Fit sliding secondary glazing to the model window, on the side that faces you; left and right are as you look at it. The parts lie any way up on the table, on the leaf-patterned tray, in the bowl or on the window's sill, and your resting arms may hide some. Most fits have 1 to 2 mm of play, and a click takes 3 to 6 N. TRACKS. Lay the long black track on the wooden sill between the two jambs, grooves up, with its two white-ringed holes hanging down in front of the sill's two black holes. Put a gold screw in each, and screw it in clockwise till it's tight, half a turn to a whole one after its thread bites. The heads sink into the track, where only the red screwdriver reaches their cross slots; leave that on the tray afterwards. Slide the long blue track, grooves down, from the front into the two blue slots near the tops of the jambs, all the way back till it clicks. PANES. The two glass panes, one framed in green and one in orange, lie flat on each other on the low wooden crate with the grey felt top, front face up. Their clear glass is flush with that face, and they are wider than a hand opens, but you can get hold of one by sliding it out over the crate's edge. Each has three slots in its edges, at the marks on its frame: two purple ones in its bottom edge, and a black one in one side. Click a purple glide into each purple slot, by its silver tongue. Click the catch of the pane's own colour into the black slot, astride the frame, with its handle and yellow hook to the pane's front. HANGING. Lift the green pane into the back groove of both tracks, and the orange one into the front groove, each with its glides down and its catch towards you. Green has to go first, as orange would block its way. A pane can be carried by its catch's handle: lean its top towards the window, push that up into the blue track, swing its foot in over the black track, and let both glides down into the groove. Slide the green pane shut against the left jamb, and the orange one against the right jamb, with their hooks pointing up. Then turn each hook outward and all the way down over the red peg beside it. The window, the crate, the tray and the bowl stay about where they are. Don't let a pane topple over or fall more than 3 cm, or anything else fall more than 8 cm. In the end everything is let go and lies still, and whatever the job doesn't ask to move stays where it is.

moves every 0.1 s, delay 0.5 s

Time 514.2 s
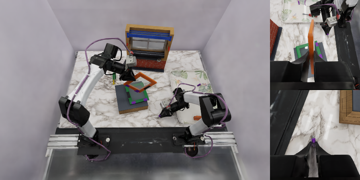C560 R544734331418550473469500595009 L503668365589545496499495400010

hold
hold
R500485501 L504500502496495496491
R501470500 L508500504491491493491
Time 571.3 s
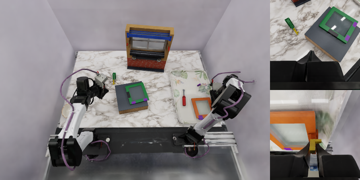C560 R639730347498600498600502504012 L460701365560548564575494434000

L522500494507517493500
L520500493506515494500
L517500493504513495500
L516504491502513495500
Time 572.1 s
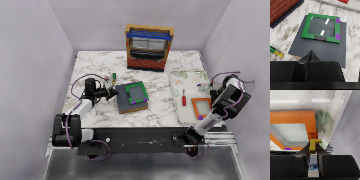C560 R638730347498600498600502504012 L475709366586530541543500410000

L511506490498509496500
L508504489498507497500
L506501490498505497500
L505501490497505498500
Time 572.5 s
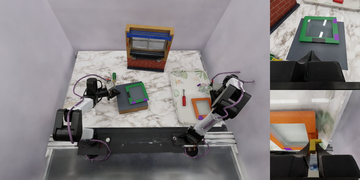C560 R638730347498600498600502504012 L477711366590527535536503407000

L505501490496504498500
L505502490495504498500
L504502491495503498500
L503503492495502499500
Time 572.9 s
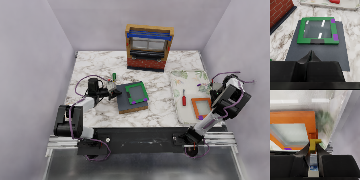C560 R638730347498600498600502504012 L479712366592525531531504405000

L502503494496501499500
L501503496496500500500
L500502498
hold
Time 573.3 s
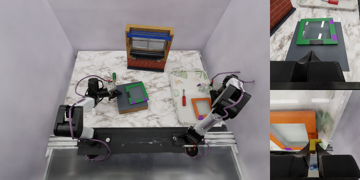C560 R638730347498600498600502504012 L480712365593524529529505404000

hold
hold
hold
L499499502
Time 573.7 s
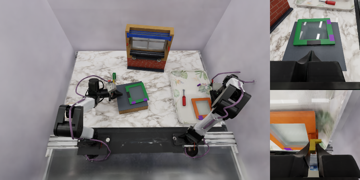C560 R638730347498600498600502504012 L481712364593524527527502404000

L499499502
L499499502
hold
hold
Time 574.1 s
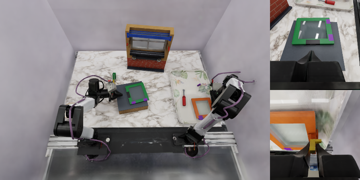C560 R639730347498600498600502504012 L481713363593524527527500404000

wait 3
R500503500
R500506500
R500508500
R499510499
R498512497
R497513496
R495515494497500503490
R494515494497500503490
R494517493497500504490
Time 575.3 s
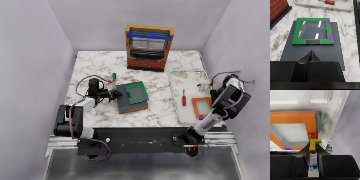C560 R639730348499600499600501504012 L481713363593524527527500404000

R493516493496500504490
R493515492496500504490
R493515493496499504490
R493514493496499504490
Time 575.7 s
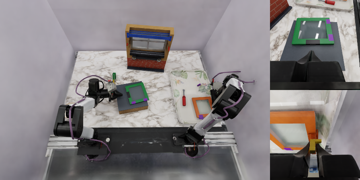C560 R640730349500600501600500504012 L481713363593524527527500404000

R493514492496499504490
R493514492496499504490
R493513493496500503490
R496510495497500503490
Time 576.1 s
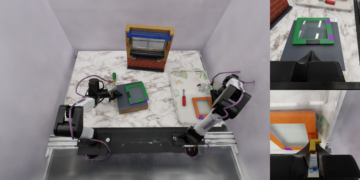C560 R640731349501600501600499503012 L481713363593524527528500404000

R498506498
R500500500500500500490
hold
R500499500
R500498500
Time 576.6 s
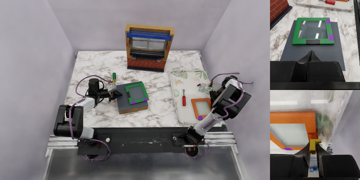C560 R639733347499600499600501504012 L481713363593524527528500404000

R500497500
R500496500
R500495501
R500495502
R500495502
R500495501500500500520
R500495501500500500520
R500495501500500500518
R501495502
R502495503
R501496503
R501498502
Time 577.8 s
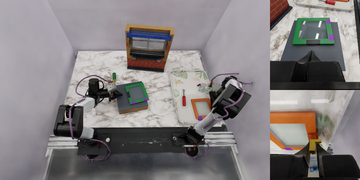C560 R639733347498600498600502504020 L481712363593524527528500404000

hold
hold
R500491500
R500482500
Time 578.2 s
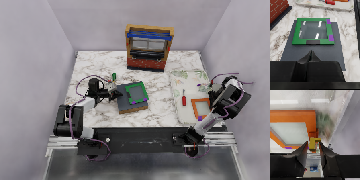C560 R639732347498600498600502504030 L481712363593524527528500404000

R499462501
R497446501
R482446503501500505500
R468454503501502511500
R456468502500502515500
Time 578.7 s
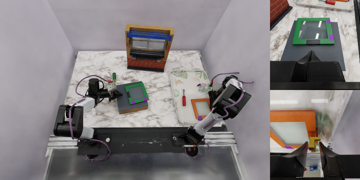C560 R639731347498600498600502504030 L481712363593524527528501404000

R447481504500503520500
R444487507501504521500
R445490509502505521500
R445490512503505521500
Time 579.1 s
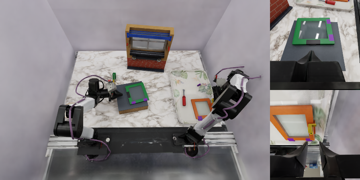C560 R640718350499600500600501504030 L481712363593524527528501404000

R445490514503505522500
R446490514503506521500
R445490515503506522500
R445491515503506523500
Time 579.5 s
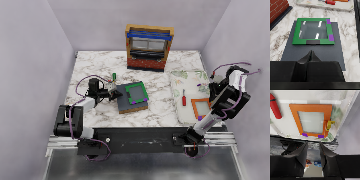C560 R628713351483599500599517503030 L481712363593524527528501404000

R446491514502506523500
R444492513502505524500
R442493512501505524500
R444494511500505524500
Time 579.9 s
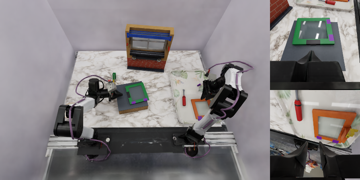C560 R614711355466594502594534501030 L481712363593524527528501404000

R444494514501506524500
R446493516502506524500
R448493517503506523500
R447492518503506524500
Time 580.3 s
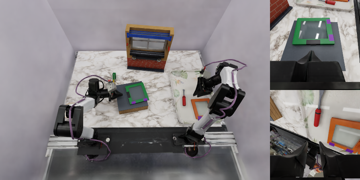C560 R601708360451587506587549500030 L481712363593524527528501404000

R447491519504506524500
R449490519504506524500
R449489520505506524500
R449487521506506524500
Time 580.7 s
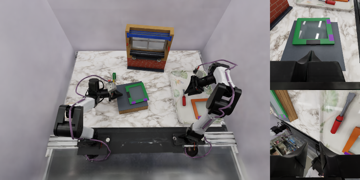C560 R586707363436576507576565497030 L481712363593524527528501404000

R450485520506505524500
R450482521507505524500
R450479522508505525500
R452479520508505525500
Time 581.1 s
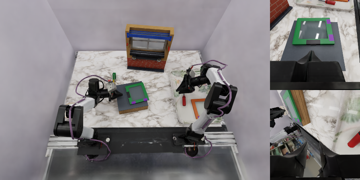C560 R572707367423563510563577495030 L481712363593524527528501404000

R452477521509504525500
R452475522509503525500
R454473523510502525500
R456483521511502524500
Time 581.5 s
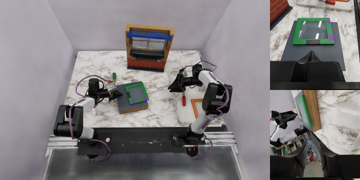C560 R558707371414549514548587492030 L481712363593524527528501404000

R458495519511501523500
R459507516509501522500
R468519511507500518500
R476522505507500514500
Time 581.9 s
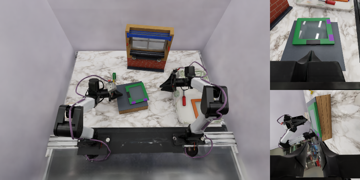C560 R544707374408533520532594490030 L481712363593524527528501404000

R485517502509500510500
R492510501510501507500
R497502502511501505500
R498500501510500503500
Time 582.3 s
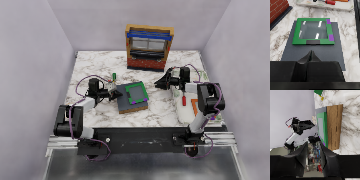C560 R535707380405519523518598492030 L481712363593524527528501404000

R499505499507500502500
R499508498505500501500
R499508497504500501500
R499509497504500501500
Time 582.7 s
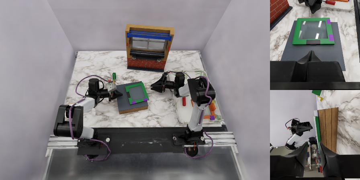C560 R531716381403511523509599492030 L481712363593524527528501404000

R499507497504500501500
R499505497504500501500
R499502497504500501500
R499500497504500501500
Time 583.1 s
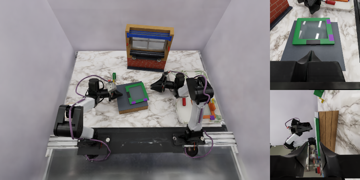C560 R530717382403509524508600495030 L481712363593524527528501404000

R499501497503500501500
R499501497503500500500
R499502497
R499501497
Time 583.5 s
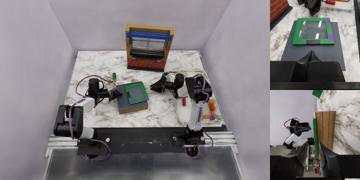C560 R530719382403509524508600496030 L481712363593524527528501404000

R499500498
hold
hold
hold
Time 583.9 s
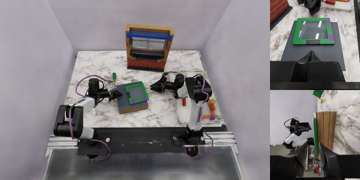C560 R530719382403508524507600497030 L481712363593524527528501404000

hold
L506506501
L512511503
L516516505
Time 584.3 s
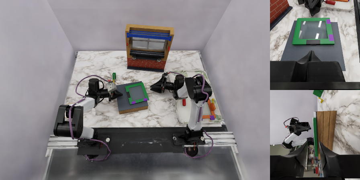C560 R530719381403507524507600498030 L481712363593524527528501404000

L517521505
L511518504498498500500
L509513503498497499500
L508509502498497499500
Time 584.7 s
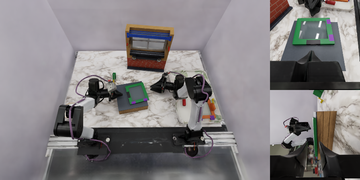C560 R530719381403507524507600499030 L481712364593524527527502404000

L509509501497497499500
L509511500496498500500
L508511500495497500500
L507510501495497500500
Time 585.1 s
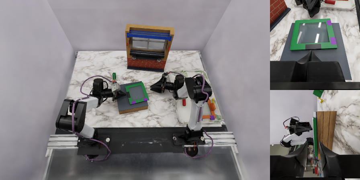C560 R530719381403507524508600499030 L486715365594524525525504403000

L508509502496497500500
L508508503497497500500
L506507503497498500500
L503507502496498500500
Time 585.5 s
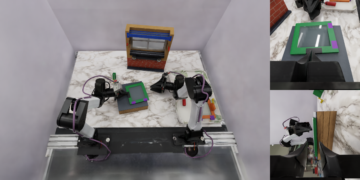C560 R530719381403507524508600499030 L489715366594523526525505403000

L500507502496497500500
L500508502496497500500
L500508502496498500500
L500507502497498500500
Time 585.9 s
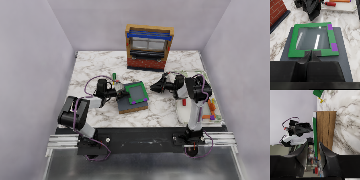C560 R530719381403508524508600499030 L492716366594523526525504403000

L500507501497498501500
L499507500497498501500
L499507499497499501500
L499507498497499501500
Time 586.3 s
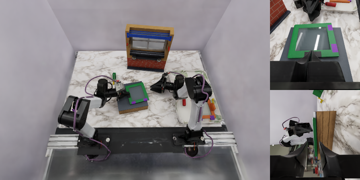C560 R530719381403508524508600499030 L493716367594523526526504403000

L499507498497499501500
L498507498497499502500
L498507498497499502500
L497502498497499502500
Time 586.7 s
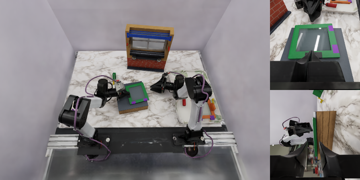C560 R530719381403508524508600499030 L493716367594522527526504404000

L495497498497499502500
L490496496497499502500
L484494494
L482496493
